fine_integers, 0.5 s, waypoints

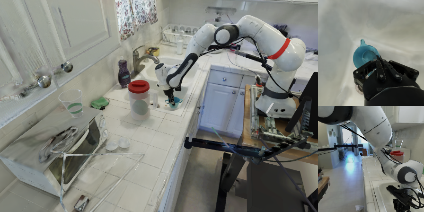R 594 -78 -110, -30 -14 -94, -27 96 -6, 5. Camera 321 1041 780, 26 -74 -62, -94 -33 0
59433,-7827,-10993,3755,-27893,1438,500

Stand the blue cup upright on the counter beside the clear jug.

57029,-1276,8472,7532,-27381,3093,0
